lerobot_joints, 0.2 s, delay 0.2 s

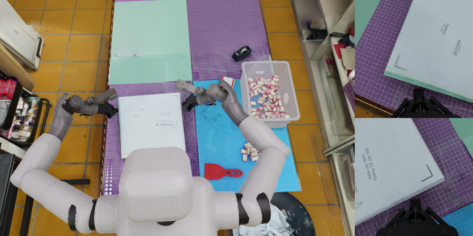R joints 51 33 -63 -71 22 37 45, 523 -73 52, 22 53 -82, 93 -37 1, 0. L joints -53 56 67 -73 -32 22 -52, 505 259 51, 26 -52 -81, -90 -43 -1, 0. Camera -47 -38 1233, 39 0 -92, -4 -100 -2
{"right_j1.pos": 51.2, "right_j2.pos": 32.6, "right_j3.pos": -62.8, "right_j4.pos": -71.3, "right_j5.pos": 22.1, "right_j6.pos": 36.6, "right_j7.pos": 45.2, "right_grip.pos": 0, "left_j1.pos": -52.6, "left_j2.pos": 56.1, "left_j3.pos": 67.5, "left_j4.pos": -73.3, "left_j5.pos": -32.0, "left_j6.pos": 22.2, "left_j7.pos": -51.6, "left_grip.pos": 0}

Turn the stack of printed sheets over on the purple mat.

{"right_j1.pos": 48.5, "right_j2.pos": 31.9, "right_j3.pos": -62.5, "right_j4.pos": -76.0, "right_j5.pos": 22.7, "right_j6.pos": 37.7, "right_j7.pos": 43.9, "right_grip.pos": 0, "left_j1.pos": -50.6, "left_j2.pos": 57.1, "left_j3.pos": 67.6, "left_j4.pos": -77.4, "left_j5.pos": -33.3, "left_j6.pos": 21.4, "left_j7.pos": -50.8, "left_grip.pos": 0}
